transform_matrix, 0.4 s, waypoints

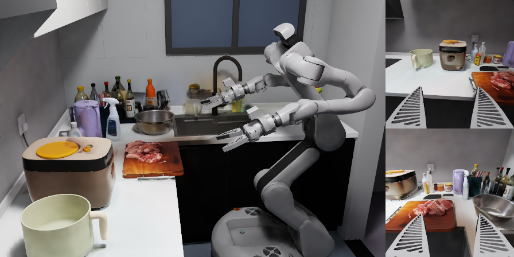R 362 -267 244, 94 0 -35, -1 -100 -2, 119. L 360 284 236, 93 3 -36, 3 -100 0, 119. Base. Camera 653 1771 855, -10 -93 -34, -99 11 0
right matrix: 0.346 -0.007 0.938 0.362 -0.021 -1.000 0.000 -0.267 0.938 -0.020 -0.346 0.244; gripper: 0.119
left matrix: 0.357 0.035 0.933 0.360 0.015 -0.999 0.031 0.284 0.934 0.003 -0.357 0.236; gripper: 0.119
base: 0.000 0.000 0.000

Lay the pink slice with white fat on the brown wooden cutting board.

right matrix: 0.345 -0.007 0.939 0.362 -0.021 -1.000 0.000 -0.267 0.938 -0.020 -0.345 0.244
base: 0.020 0.000 0.000
